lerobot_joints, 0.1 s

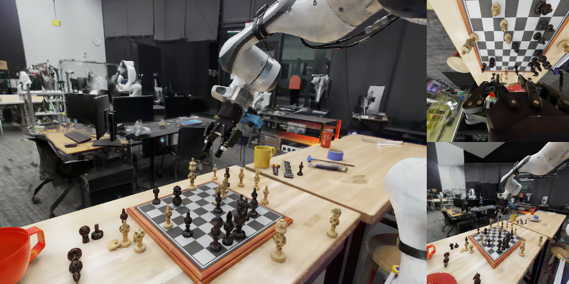R joints 47 2 -60 -118 35 110 -117, 545 4 206, 3 50 -86, -100 2 -3, 51. Camera 28 472 418, 72 -65 -25, -66 -75 5
{"j1.pos": 47.3, "j2.pos": 2.4, "j3.pos": -59.8, "j4.pos": -117.6, "j5.pos": 34.6, "j6.pos": 110.3, "j7.pos": -117.1, "grip.pos": 61}

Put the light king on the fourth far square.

{"j1.pos": 45.3, "j2.pos": 17.3, "j3.pos": -58.7, "j4.pos": -105.4, "j5.pos": 34.5, "j6.pos": 107.2, "j7.pos": -115.1, "grip.pos": 60}
